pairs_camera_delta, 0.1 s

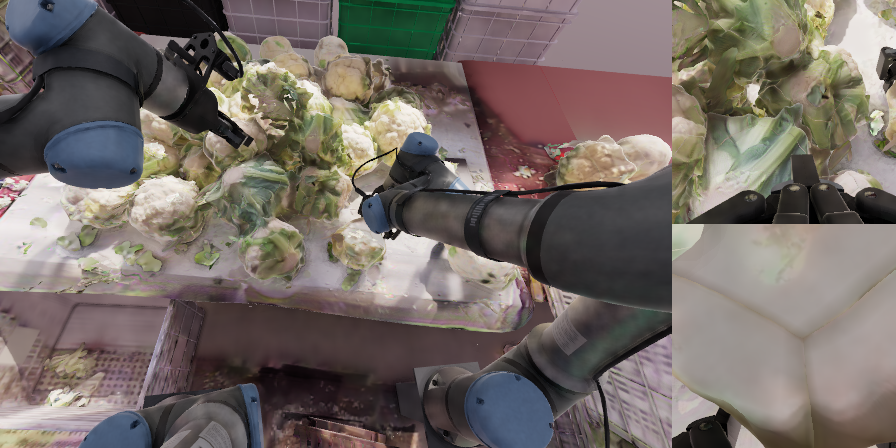R 108 29 841, -27 68 68, -74 -60 30, 70. L -178 -167 558, 33 10 94, 71 63 -32, 0. Camera 757, 5 -49 -87

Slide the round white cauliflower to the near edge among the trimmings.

R: position x=-15 y=+33 z=-20 rotation rx=-0.5 ry=+7.6 rz=+14.4 | L: rotation rx=+0.0 ry=+0.0 rz=+0.0 grip=+1
